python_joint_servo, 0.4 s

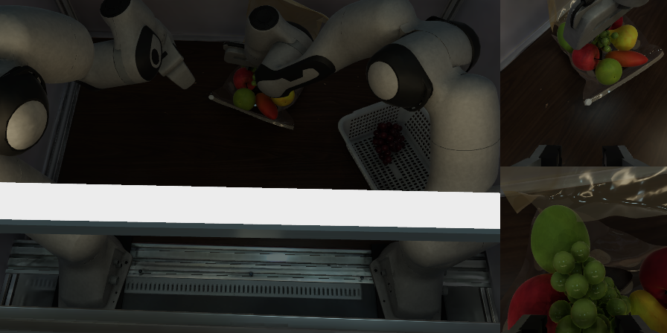R joints 23 37 14 -105 -33 150 114, 555 -6 104, 26 1 -97, -14 -99 -5, 44. L joints -31 -8 7 -149 -27 158 100, 445 207 236, 22 -30 -93, -81 -59 0, 27. Camera -298 19 1150, 45 -1 -89, 3 -100 2
right.servo_j([0.398, 0.651, 0.243, -1.826, -0.583, 2.618, 1.995])
right.gripper.move(0.044)
left.servo_j([-0.542, -0.141, 0.131, -2.605, -0.479, 2.756, 1.738])
left.gripper.move(0.027)

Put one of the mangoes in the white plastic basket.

right.servo_j([0.396, 0.648, 0.244, -1.832, -0.582, 2.624, 2.008])
right.gripper.move(0.032)
left.gripper.move(0.028)
